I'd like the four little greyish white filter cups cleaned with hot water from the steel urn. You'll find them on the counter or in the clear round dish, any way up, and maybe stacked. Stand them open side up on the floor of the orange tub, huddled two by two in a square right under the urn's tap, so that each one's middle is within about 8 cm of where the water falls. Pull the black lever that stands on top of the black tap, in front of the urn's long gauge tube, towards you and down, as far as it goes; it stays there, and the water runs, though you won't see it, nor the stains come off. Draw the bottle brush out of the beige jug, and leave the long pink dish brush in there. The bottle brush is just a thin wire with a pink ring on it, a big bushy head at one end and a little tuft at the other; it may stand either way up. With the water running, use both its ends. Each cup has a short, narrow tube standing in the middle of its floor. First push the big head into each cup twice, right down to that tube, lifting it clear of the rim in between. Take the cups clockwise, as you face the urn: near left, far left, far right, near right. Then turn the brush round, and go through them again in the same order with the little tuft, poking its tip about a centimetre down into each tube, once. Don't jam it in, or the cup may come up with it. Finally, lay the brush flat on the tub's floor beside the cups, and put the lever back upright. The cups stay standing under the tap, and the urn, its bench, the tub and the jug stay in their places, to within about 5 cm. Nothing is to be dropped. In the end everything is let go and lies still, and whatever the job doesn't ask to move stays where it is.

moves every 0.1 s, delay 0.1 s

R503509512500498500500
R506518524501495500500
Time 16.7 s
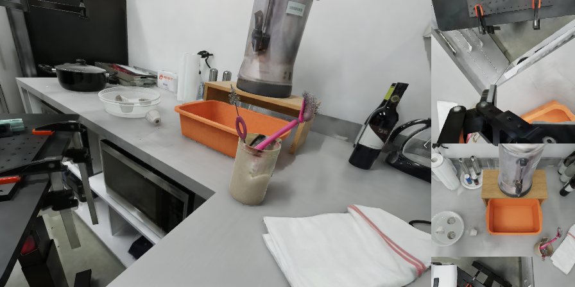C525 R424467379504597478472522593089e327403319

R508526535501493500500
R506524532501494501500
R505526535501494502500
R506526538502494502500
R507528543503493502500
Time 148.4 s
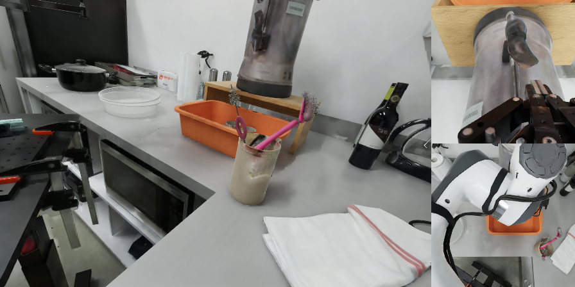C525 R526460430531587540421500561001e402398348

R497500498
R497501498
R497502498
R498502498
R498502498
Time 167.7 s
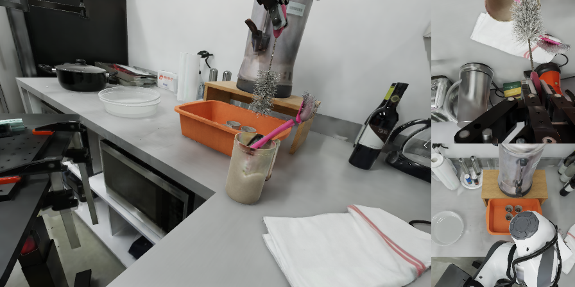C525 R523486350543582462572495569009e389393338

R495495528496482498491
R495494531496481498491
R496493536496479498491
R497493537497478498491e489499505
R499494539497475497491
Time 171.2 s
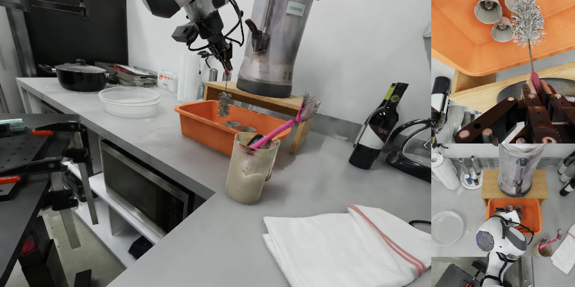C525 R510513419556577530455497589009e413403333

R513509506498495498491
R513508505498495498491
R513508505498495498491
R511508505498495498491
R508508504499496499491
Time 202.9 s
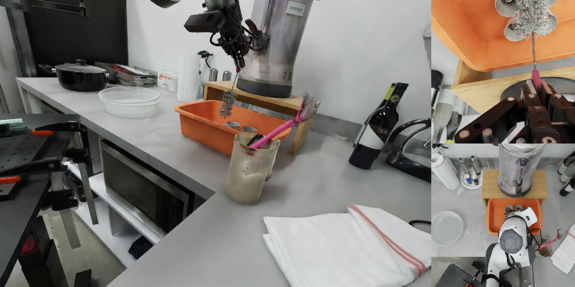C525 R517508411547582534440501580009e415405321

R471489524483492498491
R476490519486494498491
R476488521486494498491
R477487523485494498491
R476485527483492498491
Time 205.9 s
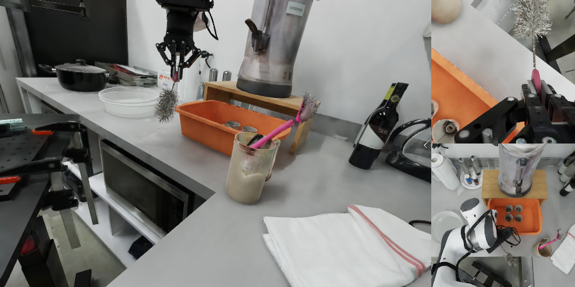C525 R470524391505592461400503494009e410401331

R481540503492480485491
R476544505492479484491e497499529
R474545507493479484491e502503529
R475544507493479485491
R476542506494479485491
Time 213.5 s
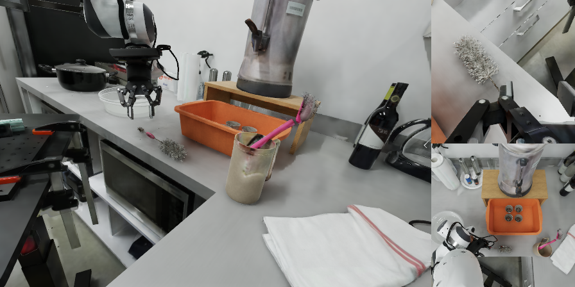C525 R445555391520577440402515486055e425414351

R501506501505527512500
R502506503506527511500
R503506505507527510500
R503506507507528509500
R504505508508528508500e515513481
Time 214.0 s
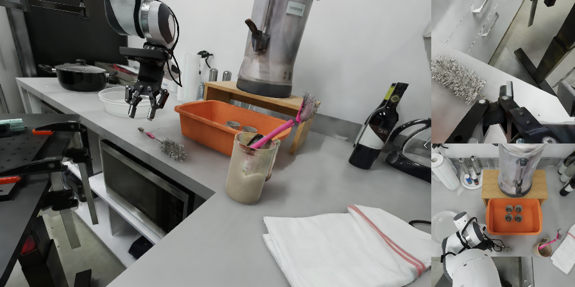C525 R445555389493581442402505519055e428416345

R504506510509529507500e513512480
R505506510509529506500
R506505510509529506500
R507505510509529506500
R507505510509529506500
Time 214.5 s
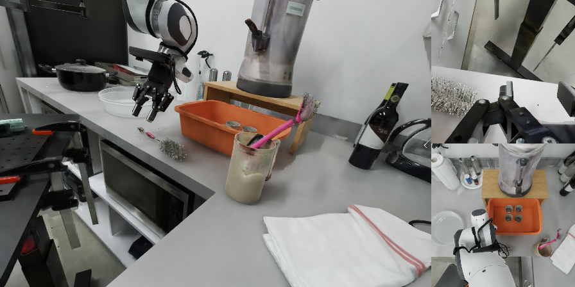C525 R445555390470584456413495549055e430418339

R507505510509529506500
R507505511509529506500
R506504511509529506500
R506504511509529507500
R505503511509529507500
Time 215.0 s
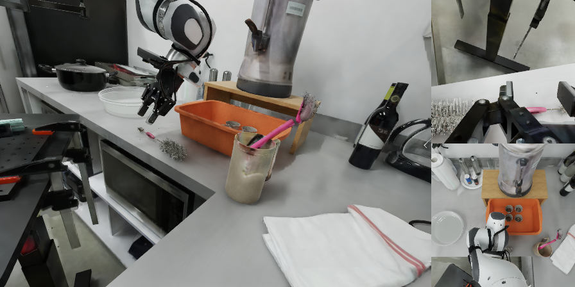C525 R447556391454585476435485574055e431419331

R504503510508529507500e506511471
R503503510508529508500e505511471
R502504508508529508500
R502505506507529509500
R501506504507529510500
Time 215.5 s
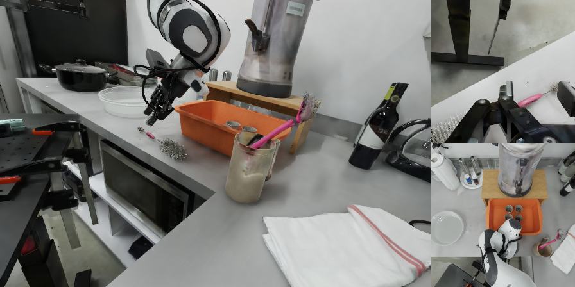C525 R449556393443582501464474590055e432421322

R501507503507528510500
R501507504507528511500
R501507504507528511500
R502506504507528511500
R502506504507528511500
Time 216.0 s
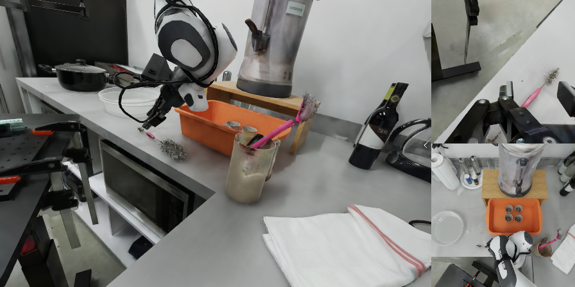C525 R449558393438574525498467594055e433424312

R502505504507528511500
R503505504507528511500
R503505504507528511500
R503504504507528511500e495519466
R503504504507528511500e494520465
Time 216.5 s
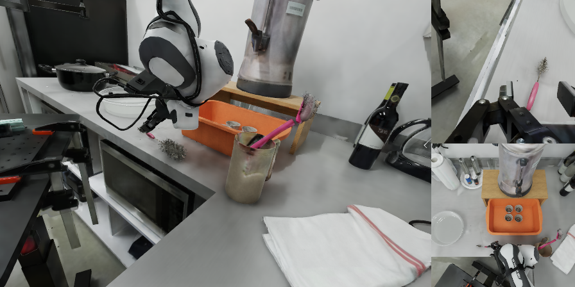C525 R449560392442565549532463587055e432429302

R503504504507528511500
R503502504505520508500
R503500505504513505500
R504498506503507502500
R505497507502505501500
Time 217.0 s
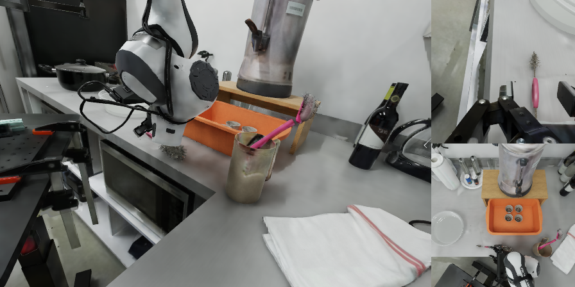C525 R449562391449556565556464575055e430433294

R504496507502504501500
R504496507502504501500
R503497506502503501500
R502498504502502500500
R501499502
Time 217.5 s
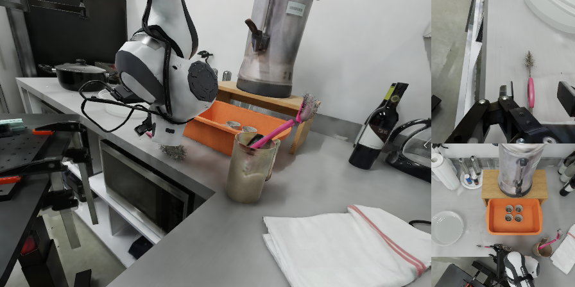C525 R450562393451556567558464573055e430434293

hold
hold
hold
hold
hold
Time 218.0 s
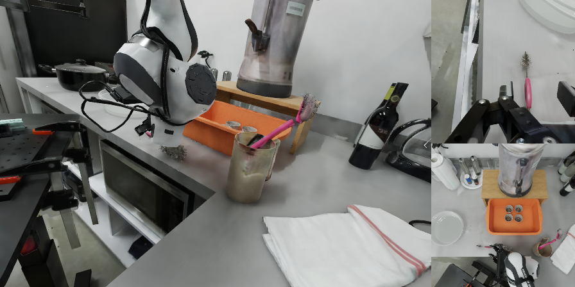C525 R450561394452554569560463571055e430436291

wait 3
R499509504500500499485
R499515509500501499485
R498520513500501499485
R497518511
R498519511501501500500
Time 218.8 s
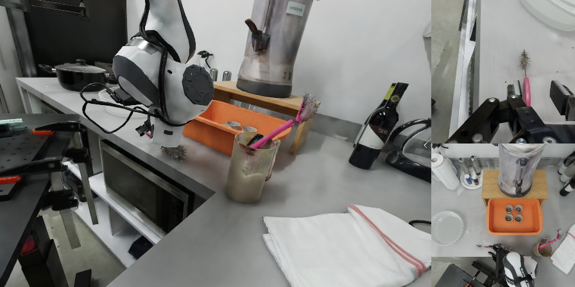C525 R450563396453555569560462570040e431437291

R499517509
R501516507
R502516506
R503515506500500500500
R504515506
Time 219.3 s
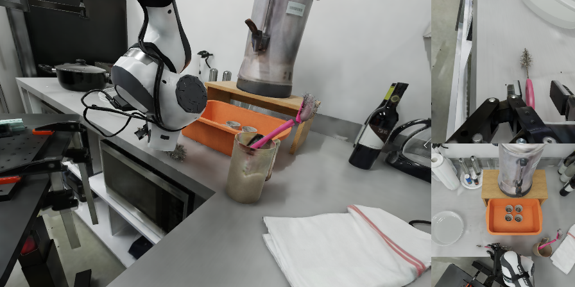C525 R448567399455554571561462569040e433441291

R504515507500500500500
R504514506
R505512504
R505510502
R505508501
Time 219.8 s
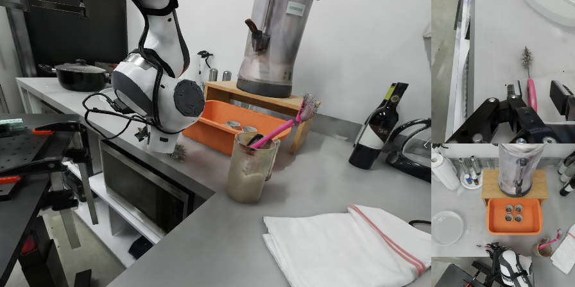C525 R448570400455554571562462569040e434444292

R505508500
R505507500
R504507501
R502504501501500500460
R500502501501500500460
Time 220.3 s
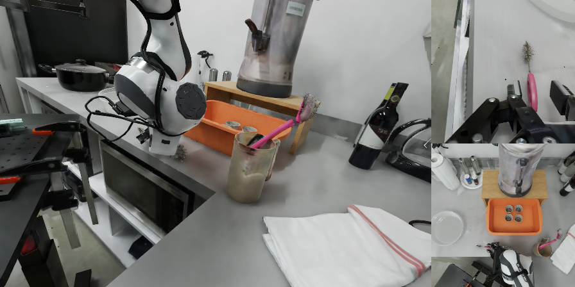C525 R449571400455555571561461569040e435445293

R499500500501500500461
R499499499500500500476
R500498499500500500492
R500498499500500500492
R500498499500500500492
R500498499
R500498499
R500498499
R500498499
R500498499
R500498499
R500498499
R500498499
R500498499
R499498499
R499498499
R499498500
R498498500
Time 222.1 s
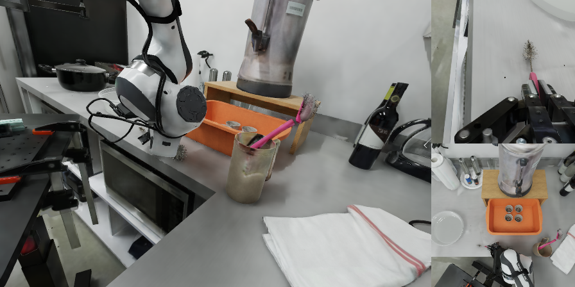C525 R450572401455554571562461568009e436446293

R498499500
R498499499
hold
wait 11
R501486500
R501471500
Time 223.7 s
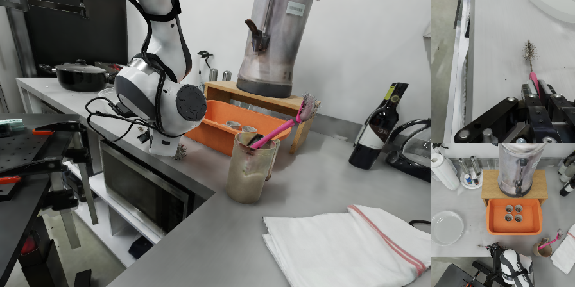C525 R449571401455554571561461569009e435444292

R507455499499499497492
R512445496498498494492
R522437493495496488492
R528432491494495484492
R533430491493494481492
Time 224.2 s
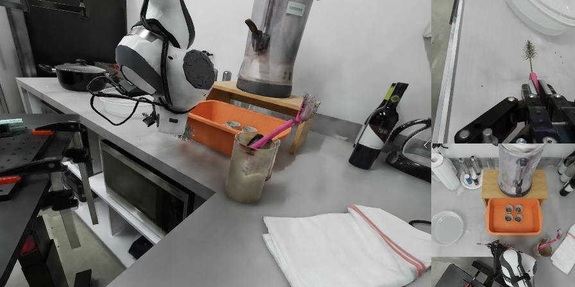C525 R454555401458557571556454570009e428434292

R536430491492493480492e455431529
R540438496492493478492e460441531
R544445500493493475492
R546459509496494473492
R549469516498494473492
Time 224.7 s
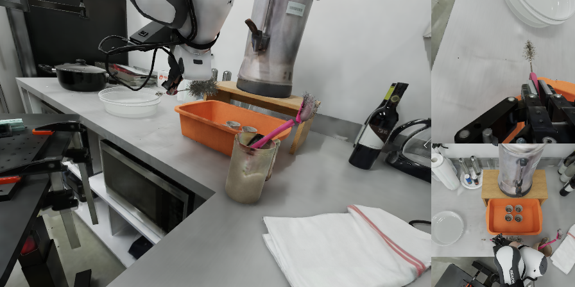C525 R466532400469572562535448578009e415413298

R542480514501497479492
R545487519502497478492
R550490524502496476492
R553493528500494473492
R554495531498493472492
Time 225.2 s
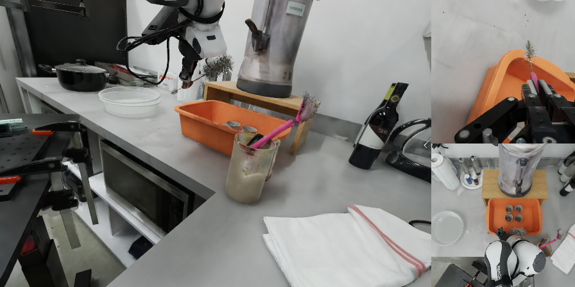C525 R478527405487579559515443580009e413409305

R553497528495492472492
R551498524492491472492
R549499519489491473492
R547498515487491473492
R545497514486491473492
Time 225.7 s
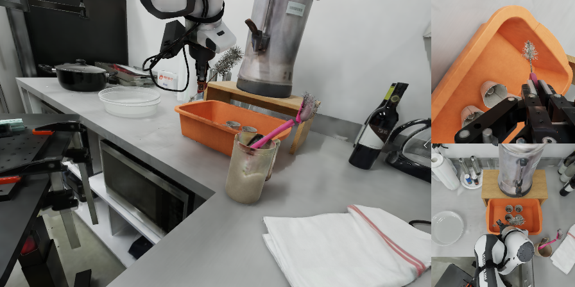C525 R489530413506585552489448585009e418409316

R544495514485491473492
R542495515486491474492
R541495516486491474492
R539496517487492475492
R537498518487492475492
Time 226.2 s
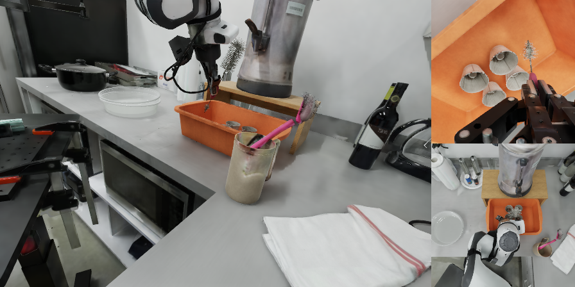C525 R500532415527589537465473590009e417406335

R533506519489492478492
R526507517492493483492
R525516517492493485492
R521517515494495489492
R519525513496496492492
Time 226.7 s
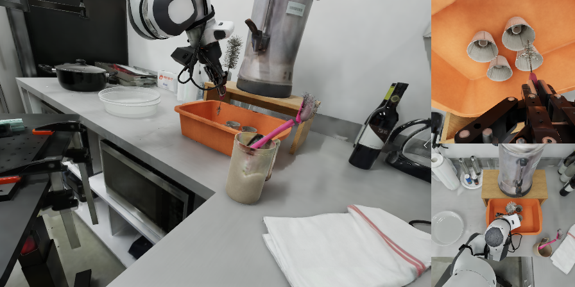C525 R507532418543585529454493589009e413406353

R516529512498497495492
R515531511499498497492
R515525509500499497492
R515522510
R513519511
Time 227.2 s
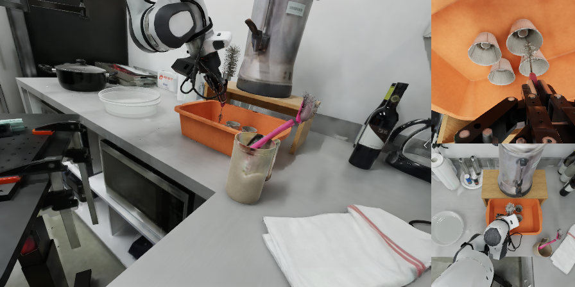C525 R509539418547584527452498588009e415410361

R512519511
R511519511
R511519511
R511520511
R511518511
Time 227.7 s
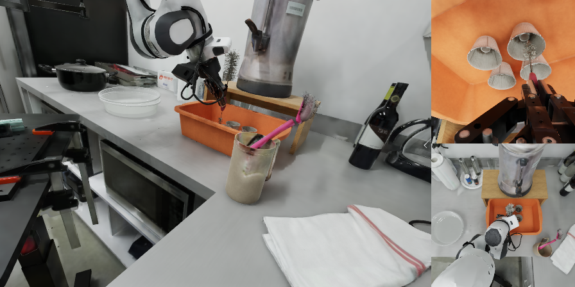C525 R509542418547584527452499588009e417413363

R511515511
R511512510
R511510510
R511509510
R509510509
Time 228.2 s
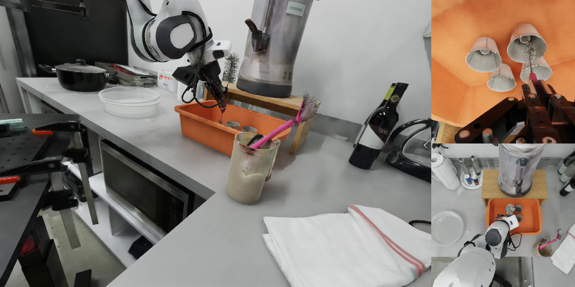C525 R509544419547584528452499587009e418414364

R506509507
R503507503
R502503500
R500499498
R499496497
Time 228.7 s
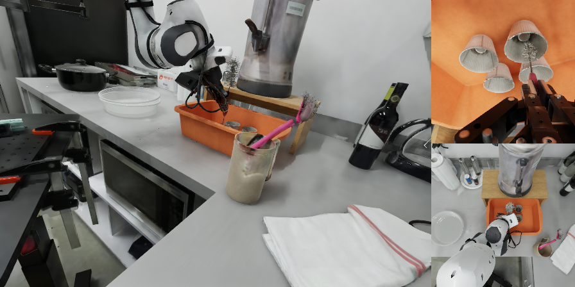C525 R512548422549583528451499587009e420418367

R498496498
R497496498
R497496498
R497496498
R497497498
R497498498
R496499498
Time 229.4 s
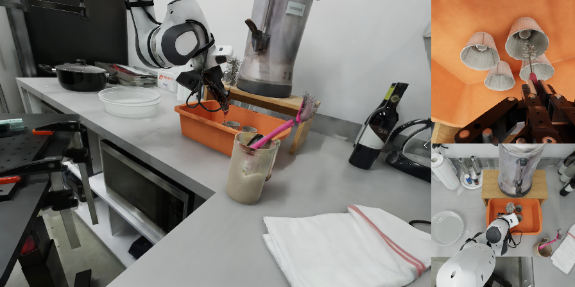C525 R513547422549582528451499587009e420418367

R496500497
R496501497
R497501498
R498501499
hold
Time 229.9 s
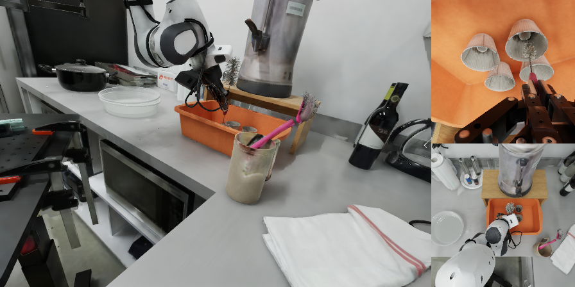C525 R512547421549583528451499587009e419417367

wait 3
R502503501
R504505501
R505505501
R505504501
R505504502
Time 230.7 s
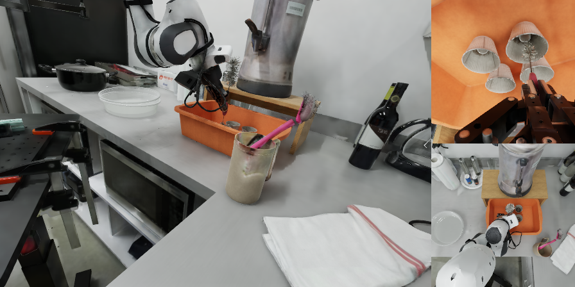C525 R511547421548583528452499588009e420417366

R504504503
R504504503
R504504503
R505504503
R505504503
R505503503
R504503502
R503503502
R502502501
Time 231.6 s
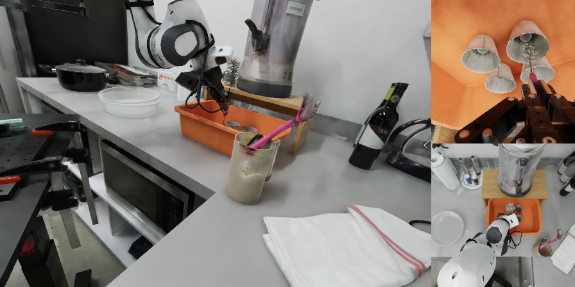C525 R512548421548583528451499587009e420418367

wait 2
R500498499
R499498499
R499498499
R499498499
R499498499
R499498499
R499498499
R499498500
R499498500
R499498500
R499498500
R499498500
R498501500
R498505500
R498506499
R498509499
R497512499
R497513499
R498512499
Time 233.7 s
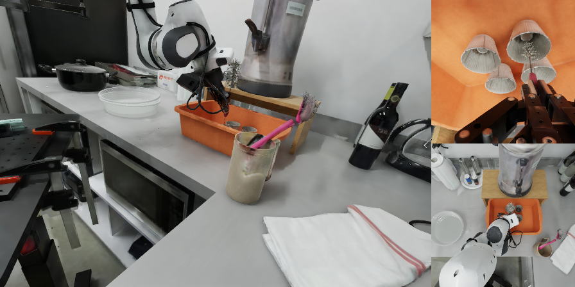C525 R513548421549583528451499587009e421419367

R498511499
R499509500
R499507500
R499507500
R499506500
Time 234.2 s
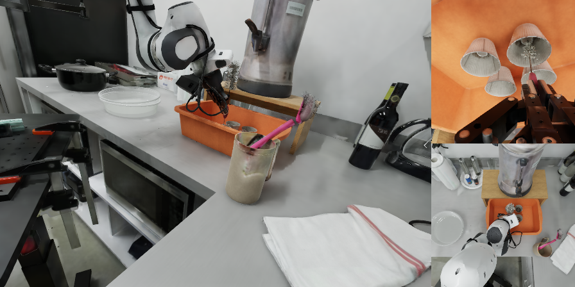C525 R513550421549583528451499587009e421420368

R499505500
R500503501
hold
R501499501
R501498502
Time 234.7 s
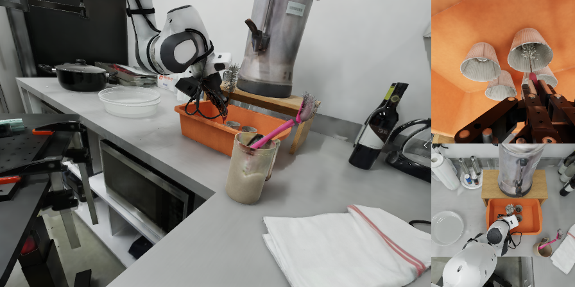C525 R512552421548583528451499587009e422421368

R501498501
R501498501
R502498500
R502498500
R502499500
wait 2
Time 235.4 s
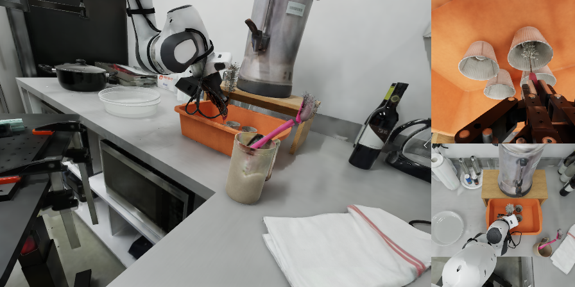C525 R512551421549583528451499587009e422420368

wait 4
R496492497
R492484495
R492471495
R491460494
R489452493
R488447493
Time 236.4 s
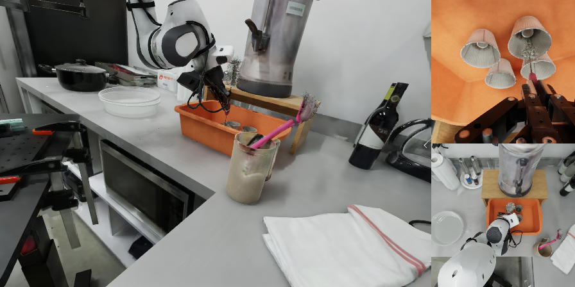C525 R514545422550582528451499587009e420418367

R493461501501499499492
R499476511503499496492
R504493518505499493492
R510503523506499491492
R516507527507499490492
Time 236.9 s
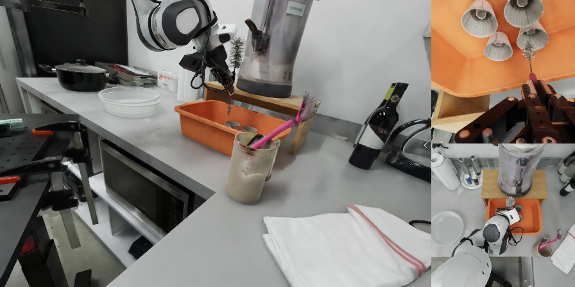C525 R515532425554578531451499587009e414412364

R522509529507499489492
R519517522505500491492
R514524513503500494492
R508528506501500497492
R506525502
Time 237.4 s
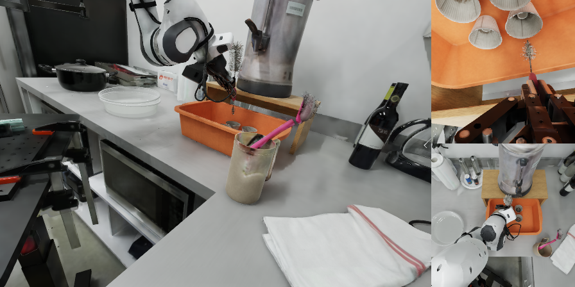C525 R519536432561571535451498587009e417419373

R505520501
R505512501
R504510501
R504509501
R503510501
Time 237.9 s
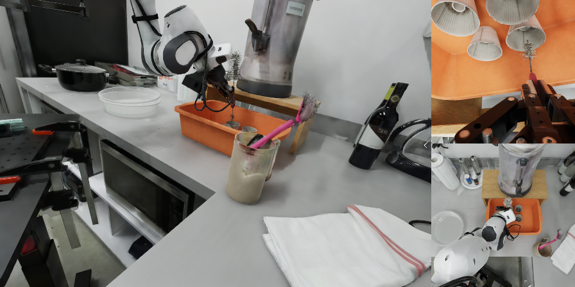C525 R519542432561571535451499587009e420424375

R503512501
R502513501
R502512501
R503509501
R503506502
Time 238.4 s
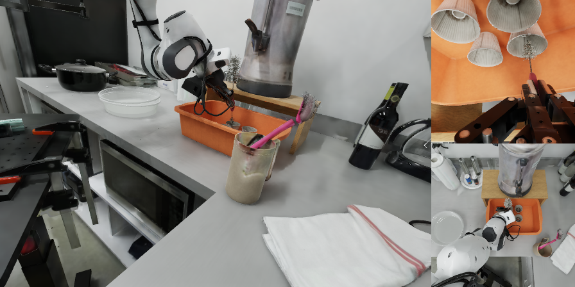C525 R519545432561571535451499587009e421426376

R503503502
R503502502
R502502502
R502502501
R502503501
R501503501
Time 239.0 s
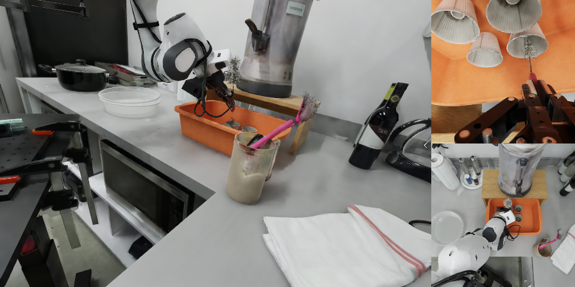C525 R520546432562571535451499587009e421427377

R501502501
hold
hold
hold
hold
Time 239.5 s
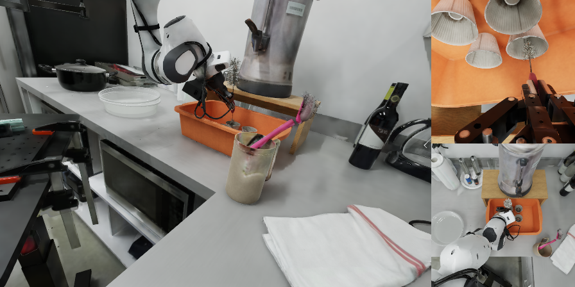C525 R520547433562570536451499587009e422428377

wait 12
R499502499
R500505499
R500506499
R500506499
R500506499
R500506499
R500506499
R500506499
R500505500
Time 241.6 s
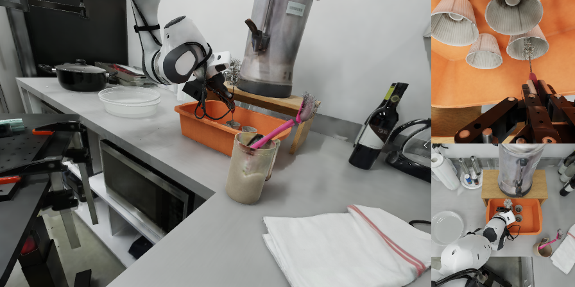C525 R520547433562570536451499587009e422428377

R501503501
R502500501
R502498502
R502498502
R502498502
